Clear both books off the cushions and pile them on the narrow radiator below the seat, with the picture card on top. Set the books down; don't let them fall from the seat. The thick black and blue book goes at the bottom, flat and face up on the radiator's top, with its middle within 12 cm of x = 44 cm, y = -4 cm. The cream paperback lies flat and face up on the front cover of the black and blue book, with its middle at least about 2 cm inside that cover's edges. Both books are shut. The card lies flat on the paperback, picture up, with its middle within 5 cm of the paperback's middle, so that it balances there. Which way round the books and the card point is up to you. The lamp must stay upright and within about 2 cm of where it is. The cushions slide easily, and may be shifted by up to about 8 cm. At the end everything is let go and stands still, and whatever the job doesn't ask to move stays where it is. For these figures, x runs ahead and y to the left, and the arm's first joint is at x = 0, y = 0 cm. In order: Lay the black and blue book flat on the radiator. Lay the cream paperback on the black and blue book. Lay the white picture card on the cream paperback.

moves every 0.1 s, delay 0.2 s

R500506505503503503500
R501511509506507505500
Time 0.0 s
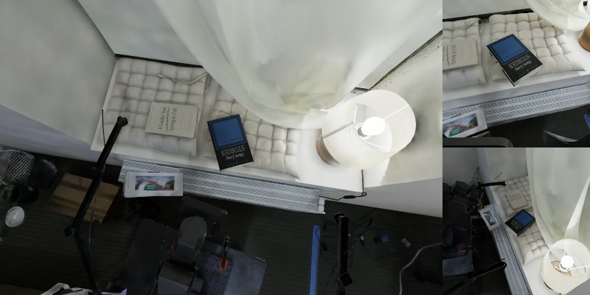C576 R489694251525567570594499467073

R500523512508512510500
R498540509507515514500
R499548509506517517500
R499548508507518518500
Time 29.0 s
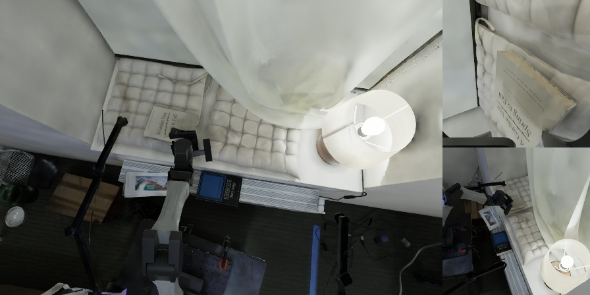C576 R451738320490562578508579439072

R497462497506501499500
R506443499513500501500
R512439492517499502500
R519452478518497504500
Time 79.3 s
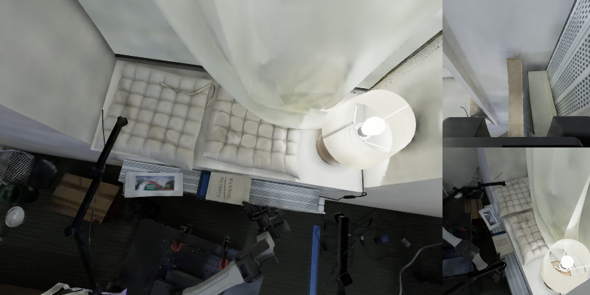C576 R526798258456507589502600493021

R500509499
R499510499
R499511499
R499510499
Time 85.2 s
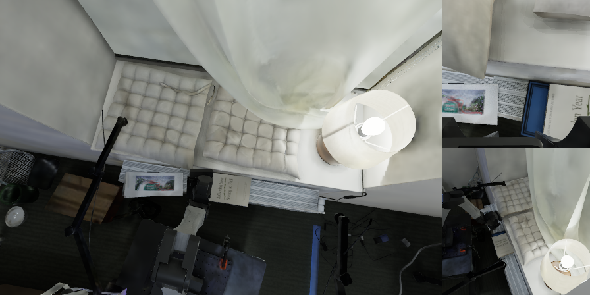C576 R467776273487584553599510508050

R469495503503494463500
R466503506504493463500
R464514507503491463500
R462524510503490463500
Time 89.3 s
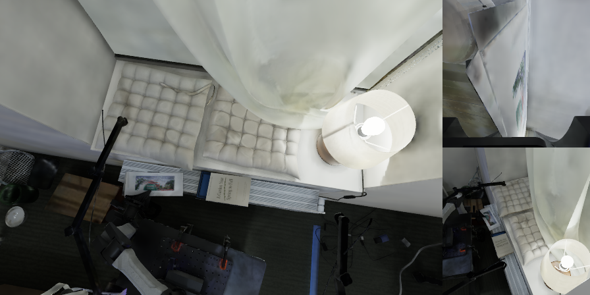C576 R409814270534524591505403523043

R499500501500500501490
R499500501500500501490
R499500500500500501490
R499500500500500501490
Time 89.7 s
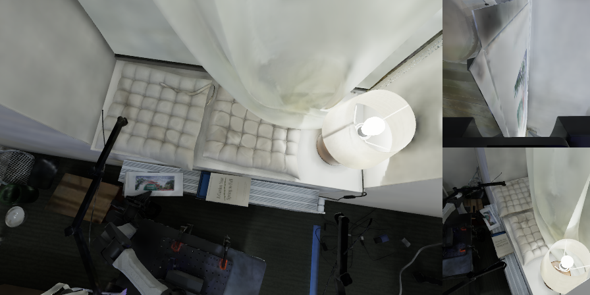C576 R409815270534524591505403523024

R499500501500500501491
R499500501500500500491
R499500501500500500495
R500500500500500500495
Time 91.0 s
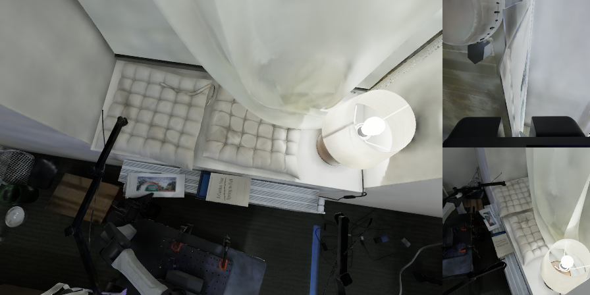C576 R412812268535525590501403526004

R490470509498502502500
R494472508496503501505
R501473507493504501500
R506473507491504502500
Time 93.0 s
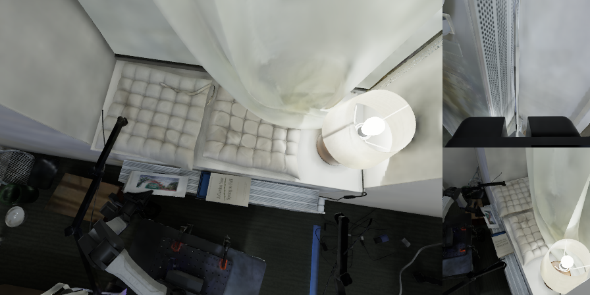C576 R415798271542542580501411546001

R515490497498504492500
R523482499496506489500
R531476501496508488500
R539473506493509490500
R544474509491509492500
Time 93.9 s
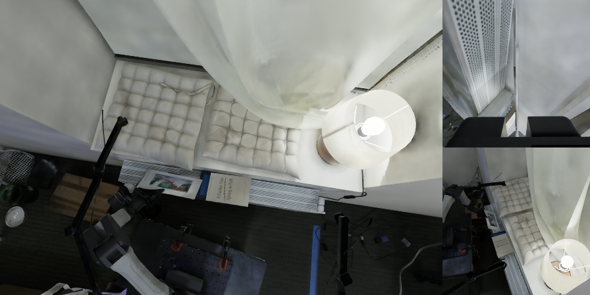C576 R435785273560547565494421561001

R545483505485497507500
R553490498485496507500
R559496494487496506500
R560498493488495506500
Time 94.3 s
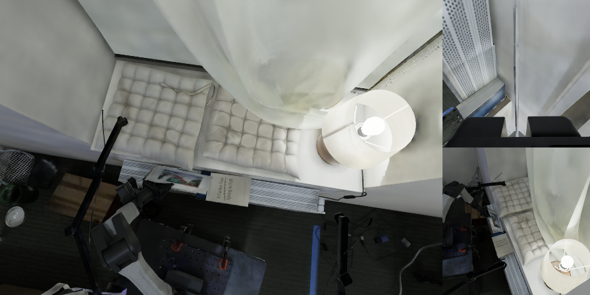C576 R450775276557558558503428569001

R559498492491494505500
R559498492492494505500
R559499490492493504500
R558500490493493504500
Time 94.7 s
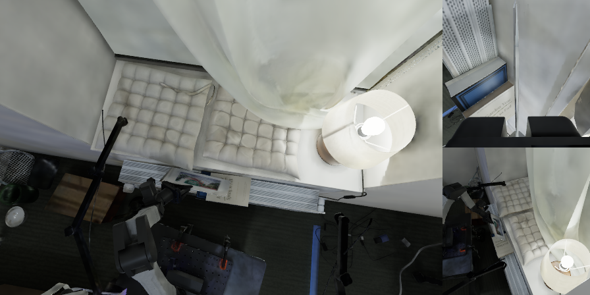C576 R472772273554565554510432573001

R554503490494492504500
R551505492496491504500
R541510495497490504500
R533514498497489503500
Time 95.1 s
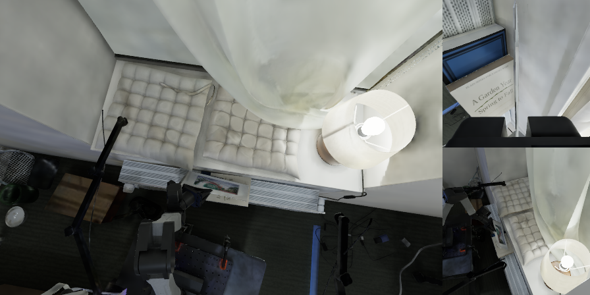C576 R493771269551569552513434574001

R519522504498488503500
R511531506498489502500
R502536498495492503500
R497532493493496504500
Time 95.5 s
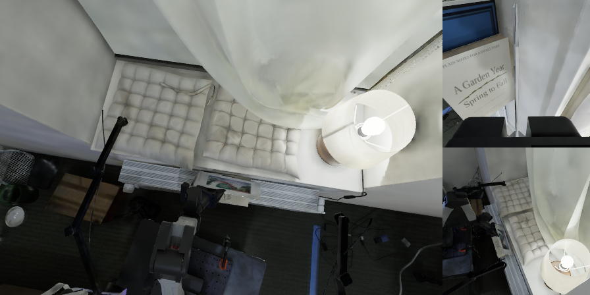C576 R504772271546567558511431572001

R497522494495499506500
R498522491495502507500
R499524490496504508500
R499527487495505510500
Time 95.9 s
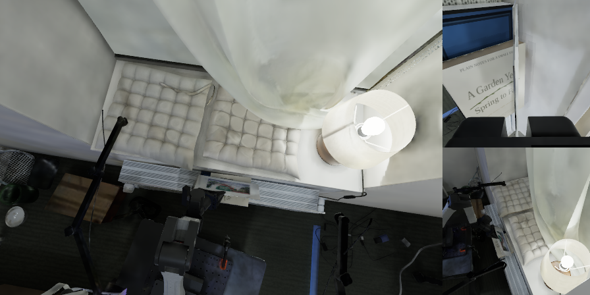C576 R503778268543572554511436576002

R498531484494506512500
R498534482494506513500
R497535482494506514509
R496539480493505515500
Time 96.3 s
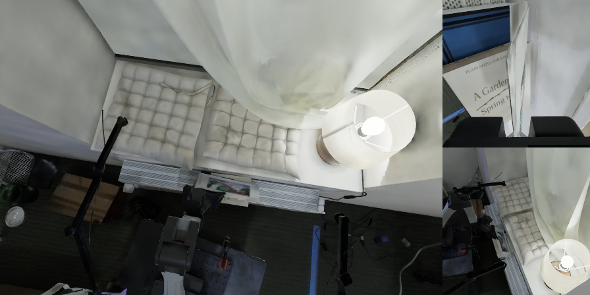C576 R503780267542575551518438577004

R495541480493505516500
R494542480492504516509
R492541480492503515500
R491541480493502515500
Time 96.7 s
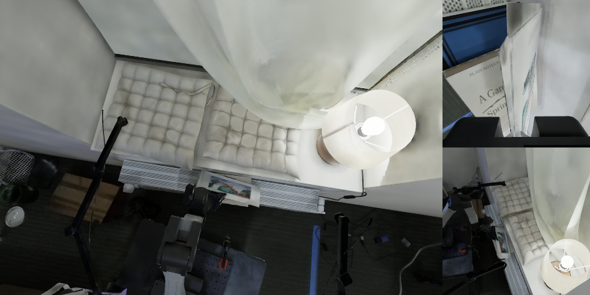C576 R504782266539579548525441577008

R491537482493502513509
R491535482493501511500
R491533483494501510500
R492530484494501509509
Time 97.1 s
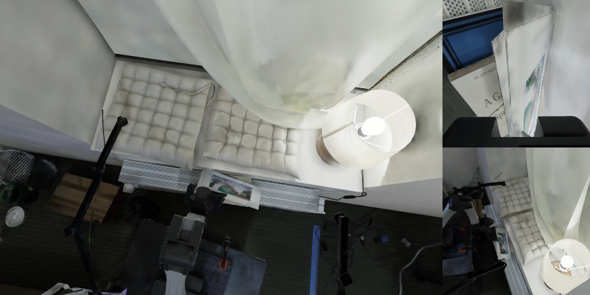C576 R504785265535581546529444577011

R492529484494501509500
R493529484494500508500
R494522487496500506509
R496515490497500504500
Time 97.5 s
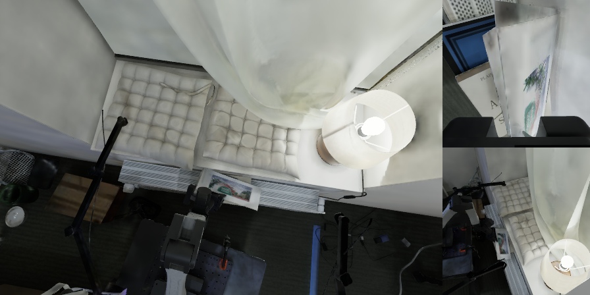C576 R503789263532584544532447579014

R496509493498500502509
R498504496
R499501498
hold
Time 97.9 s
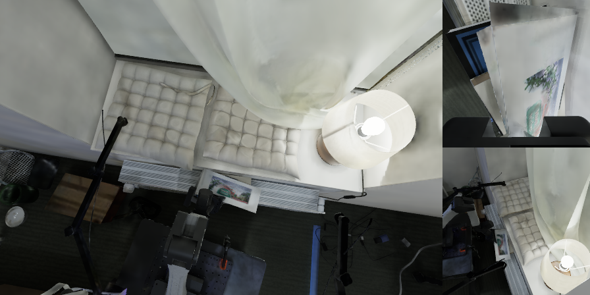C576 R502793261529586542534450580016

hold
hold
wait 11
R500496499501500500516
R500494497501500500516
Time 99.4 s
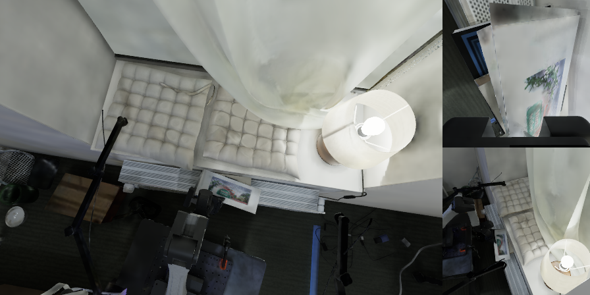C576 R502793260529587541534451580016

R500491497501500500509
R501487502503500499500
R502482505505500499500
R503478507506500499500
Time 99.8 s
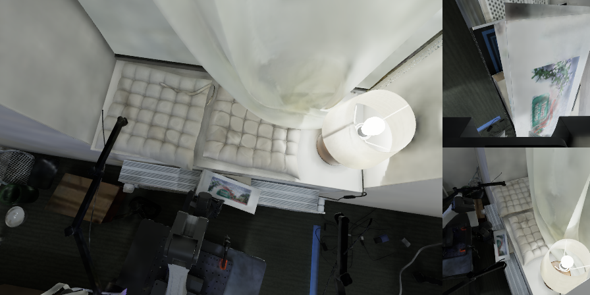C576 R500795254527589537535455582032

R504469512507500498500
R505462515507500498500
R506448518507500498500
R507437521507500498500
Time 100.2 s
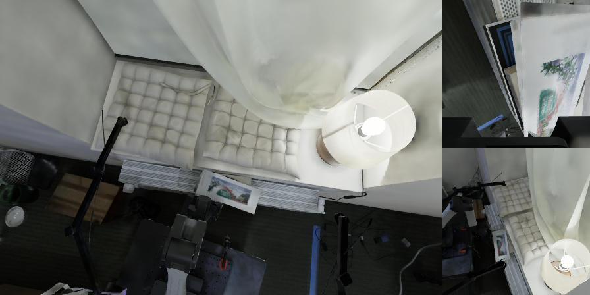C576 R500791251527589536535456583032

R507431525509500498500
R508431527509500497500
R507442526509500497500
R508450527509501497500
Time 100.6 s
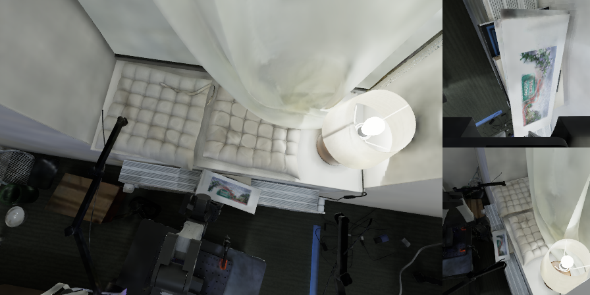C576 R500775252526590535535458584032

R508462527510501497500
R508470525510501497500
R507477522509501498500
R507478522508501498500
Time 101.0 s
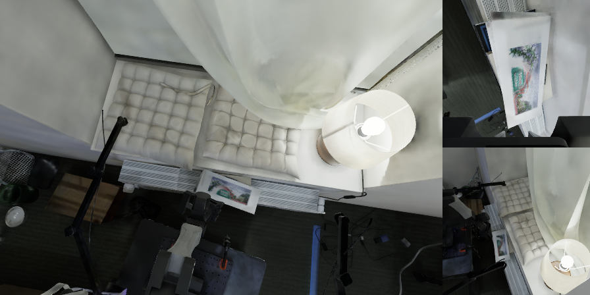C576 R500768253526590535535457583032

R506478522508500498500
R506478522508500497500
R506480519508500498500
R504488512505501498500
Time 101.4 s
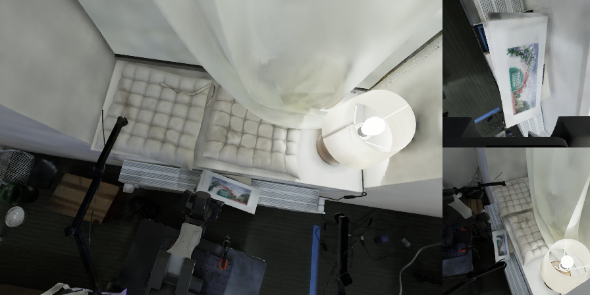C576 R501766256527589538535455582032

R502495506
R501499502
hold
hold
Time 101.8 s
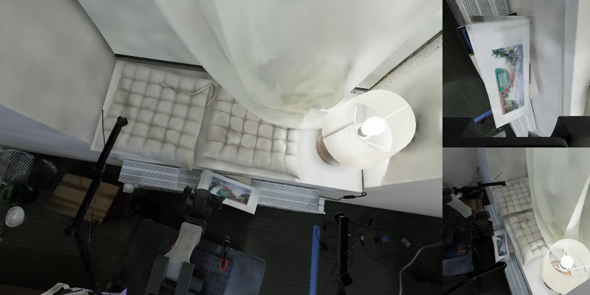C576 R501763259528587541534451580032

hold
hold
hold
hold
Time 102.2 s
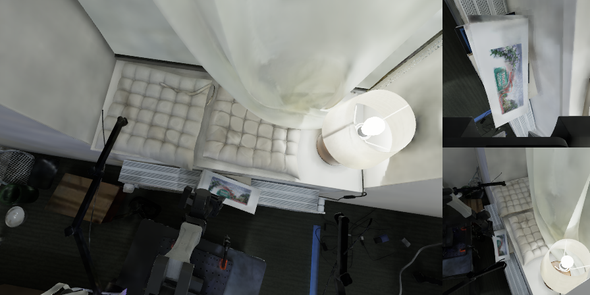C576 R502763259529586541535450580032

hold
hold
hold
hold
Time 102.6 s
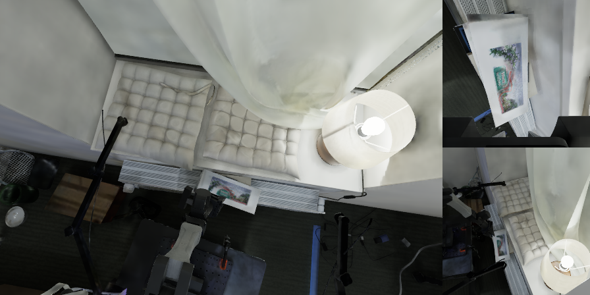C576 R502762259529586541535450580032

hold
hold
hold
hold
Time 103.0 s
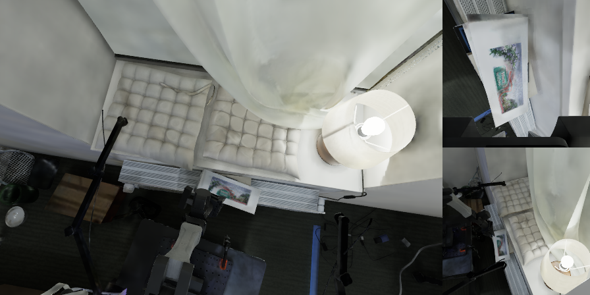C576 R502762259529586541535450580032

hold
hold
hold
hold
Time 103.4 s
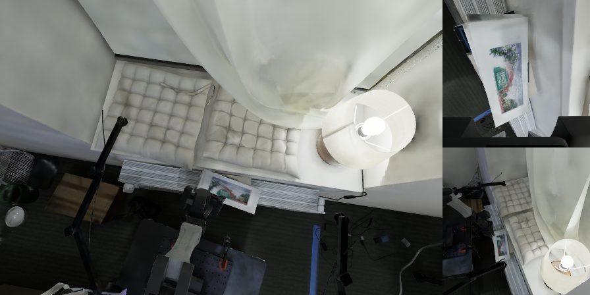C576 R502762259529586541535450580032

done
